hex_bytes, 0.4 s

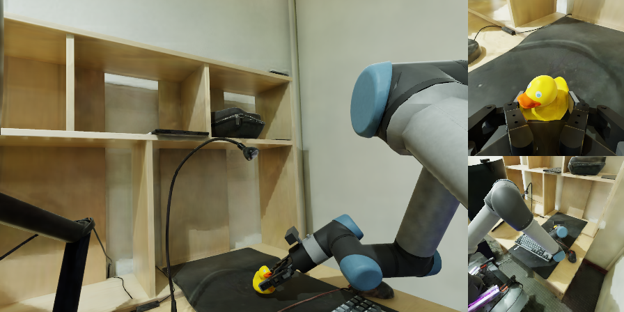R 81 321 770, -79 56 24, 29 0 96, 58. Camera 367, 0 -6 100, 100 4 0

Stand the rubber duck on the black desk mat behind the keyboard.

7DC7FF818800800800C78
